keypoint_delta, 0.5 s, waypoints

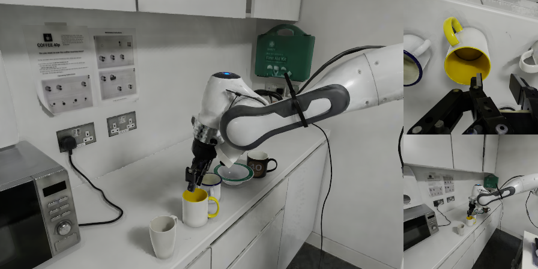R -18 436 707, -23 97 10, -46 -2 -89, 39. Camera 596, 0 36 93, 100 -1 0

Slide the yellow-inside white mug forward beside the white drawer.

R507499499506501501505502502
